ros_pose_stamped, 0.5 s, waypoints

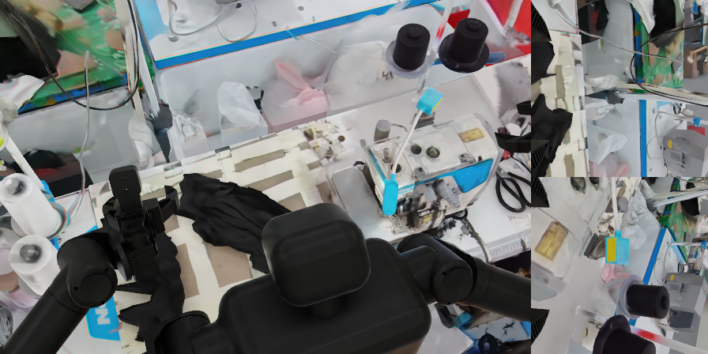R 265 -549 299, 72 39 -57, 48 -88 0, 94. L 373 234 292, 80 -12 -59, -14 -99 2, 94. Camera -251 197 1327, 48 -18 -86, -35 -94 0
right_pose: {position: {x: 0.2652, y: -0.5491, z: 0.2991}, orientation: {x: -0.859, y: -0.221, z: -0.448, w: 0.114}}
right_gripper: {position: 0.0944}
left_pose: {position: {x: 0.3726, y: 0.2336, z: 0.2924}, orientation: {x: 0.889, y: -0.055, z: 0.452, w: 0.041}}
left_gripper: {position: 0.0944}

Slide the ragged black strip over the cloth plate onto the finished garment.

left_pose: {position: {x: 0.3783, y: 0.2125, z: 0.2796}, orientation: {x: 0.899, y: -0.070, z: 0.427, w: 0.074}}
